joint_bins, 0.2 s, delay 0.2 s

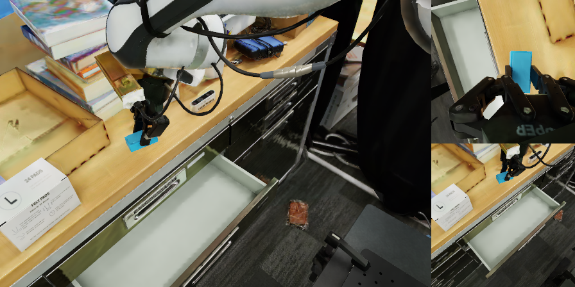R joints 10 20 -8 -111 30 136 85, 642 89 408, 11 34 -94, 97 -25 2, 31. Camera 165 355 935, 47 -50 -73, -73 -69 0

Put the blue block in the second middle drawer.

129 128 127 128 128 128 128 1
